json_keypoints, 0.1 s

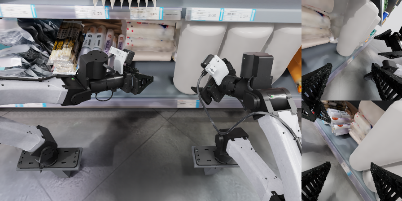R 190 -220 230, 71 49 -51, 69 -63 36, 94. L 221 -19 209, 45 -84 -28, -74 -53 40, 94. Camera -252 -15 721, 58 -5 -81, -3 -100 4
{"right": {"points": [104.3, -277.9, 291.0, 150.6, -183.8, 209.5, 229.0, -255.4, 251.0]}, "left": {"points": [166.6, 82.6, 242.8, 178.8, -49.2, 231.9, 263.4, 11.7, 185.8]}}

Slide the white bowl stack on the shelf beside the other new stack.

{"done": true}
